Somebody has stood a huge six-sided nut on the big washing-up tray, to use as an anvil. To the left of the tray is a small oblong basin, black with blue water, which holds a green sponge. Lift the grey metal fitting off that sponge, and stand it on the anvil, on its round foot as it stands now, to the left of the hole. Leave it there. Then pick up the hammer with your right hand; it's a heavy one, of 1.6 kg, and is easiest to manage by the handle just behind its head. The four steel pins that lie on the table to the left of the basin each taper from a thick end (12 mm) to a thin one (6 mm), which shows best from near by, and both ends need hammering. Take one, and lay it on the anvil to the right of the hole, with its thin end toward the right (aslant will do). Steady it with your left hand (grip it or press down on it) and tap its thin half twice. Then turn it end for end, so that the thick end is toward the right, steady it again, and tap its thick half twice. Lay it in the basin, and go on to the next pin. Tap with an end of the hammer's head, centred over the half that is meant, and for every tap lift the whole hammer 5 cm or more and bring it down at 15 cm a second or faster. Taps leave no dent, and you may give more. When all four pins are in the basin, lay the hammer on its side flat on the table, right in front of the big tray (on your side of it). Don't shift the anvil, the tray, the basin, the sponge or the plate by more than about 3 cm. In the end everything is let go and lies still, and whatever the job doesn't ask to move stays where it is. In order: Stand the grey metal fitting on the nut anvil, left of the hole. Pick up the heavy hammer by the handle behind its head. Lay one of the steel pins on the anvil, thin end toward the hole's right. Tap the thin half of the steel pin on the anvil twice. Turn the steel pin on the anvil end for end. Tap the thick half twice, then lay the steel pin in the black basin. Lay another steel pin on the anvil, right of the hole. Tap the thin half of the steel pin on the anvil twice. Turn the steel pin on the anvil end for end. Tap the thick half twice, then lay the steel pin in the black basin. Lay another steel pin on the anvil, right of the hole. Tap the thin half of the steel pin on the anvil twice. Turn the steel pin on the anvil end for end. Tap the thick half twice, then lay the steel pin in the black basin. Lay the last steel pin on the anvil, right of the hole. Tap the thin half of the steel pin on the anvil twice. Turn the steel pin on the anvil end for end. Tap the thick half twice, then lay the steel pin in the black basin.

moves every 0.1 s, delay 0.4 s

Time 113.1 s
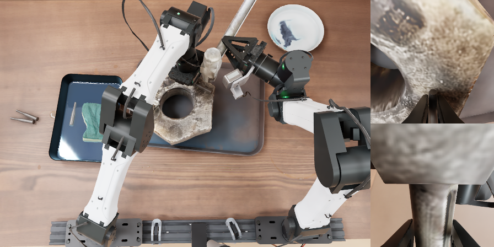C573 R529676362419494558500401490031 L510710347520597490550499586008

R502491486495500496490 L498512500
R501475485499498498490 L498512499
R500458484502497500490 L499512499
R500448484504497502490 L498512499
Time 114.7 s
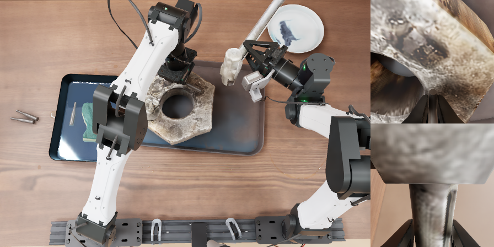C573 R545677361424502565498400500031 L501707347518597487549503587008

R535498473498501502490 L457462500508493500492
R535499473498501502490 L456467497505490501492
R535500473497501502490 L456470496504487502492
R530502475496501502490 L457473495505486502492
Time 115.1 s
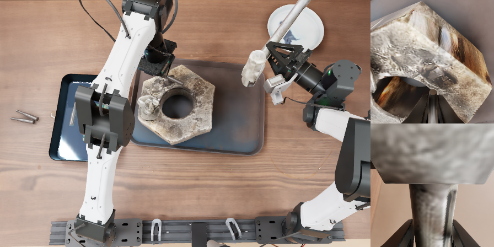C573 R559675358426499568498400497031 L488701350517598489545502589008

R525503477496501503490 L457475493505484502492
R512503480497500503490 L458477494507483502492
R502504482496499503490 L458480494508483502492
R498508485494499504490 L459485493508484501492
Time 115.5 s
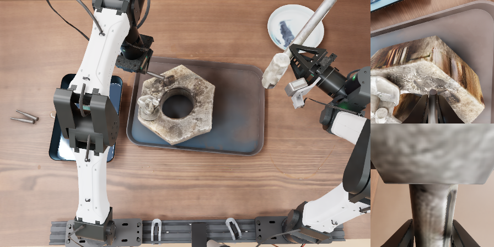C573 R572674356429498570498400495031 L474699351516598491535503594008

R498509486493500504490 L460488492508485501492
R499509488493502504490 L461492492508485501492
R500509489494502503490 L462494492508486501492
R500508490494502503490 L463494492508487502492
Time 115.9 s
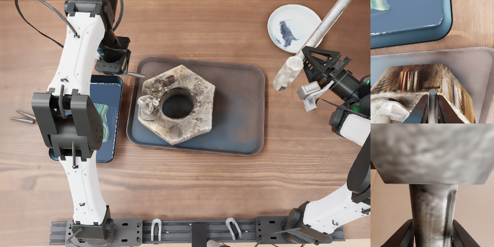C573 R578672353428496570498400492031 L460700351516599496519501598008

R500506493496502502490 L463495492508487502492
R502503496498502501490 L464495492508487502492
R502502499 L463495493508487502492
R503501501 L463495493508487503492
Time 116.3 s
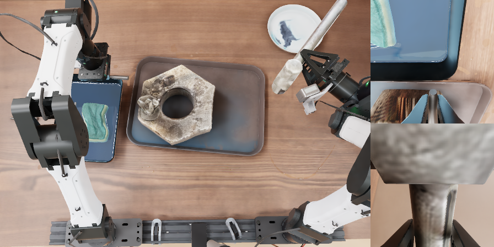C573 R577673351428497569499400495031 L447706350516599503504497600008

R502501501 L464495494508487503492
L472500494505490502492
L481503495503492501492
L490500496502495501492
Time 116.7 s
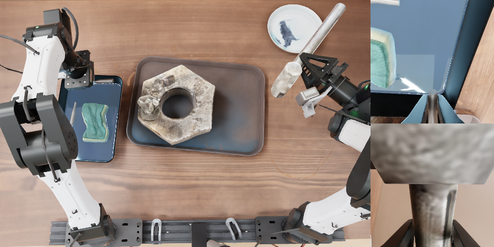C573 R576674350428498570500400497031 L436711349514599508493493599008

L496504496499497500492
L498508496497498500492
L498512496496498500492
L497507497498498500492
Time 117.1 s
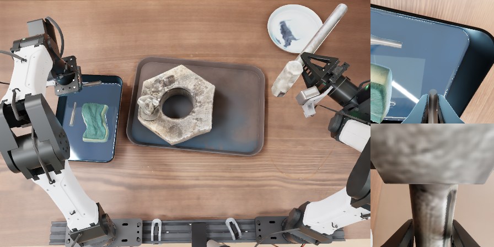C573 R577674350429498571501400497031 L426717348511598514482489598008

L497502500499498501492
L497499501
L497500501500498501492
L497499502
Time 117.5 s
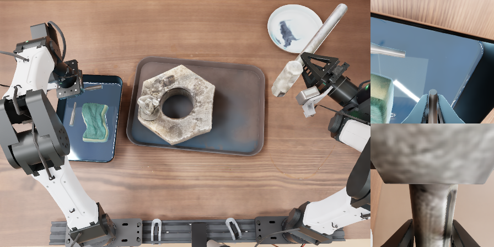C573 R577674350429498571501400497031 L426722347512599509481493598008

L497499502500498500492
L497499503
L497496504
L496491505502498501492
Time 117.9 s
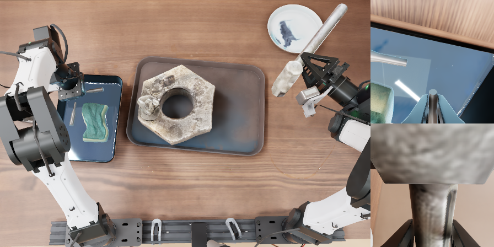C573 R577674350429498571501400497031 L426725346513599506481496598008

L496488506503498501492
L496488506503498501492
L496488506503498501492
L496487506503498501492
